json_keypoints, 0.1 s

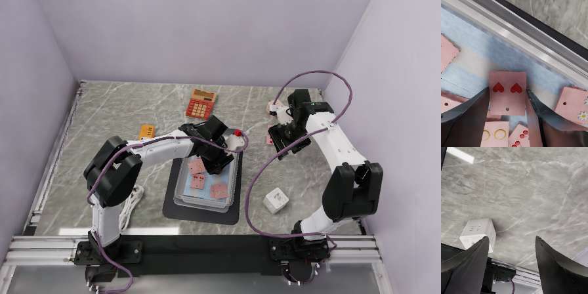R 293 -275 150, 22 11 -97, 44 -90 0, 55. L 278 -40 76, 15 -51 -84, -94 -33 4, 43. Camera -185 21 933, 53 -7 -84, -4 -100 7
{"right": {"points": [266.7, -287.3, 266.5, 276.3, -240.9, 150.1, 308.9, -308.4, 150.0]}, "left": {"points": [260.7, 21.6, 177.6, 248.6, -50.7, 77.5, 308.0, -29.6, 75.0]}}

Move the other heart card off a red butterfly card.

{"right": {"points": [267.1, -287.3, 266.3, 276.6, -241.0, 149.8, 309.1, -308.3, 149.7]}, "left": {"points": [270.1, 16.8, 180.7, 266.9, -58.4, 82.8, 321.4, -38.5, 83.0]}}
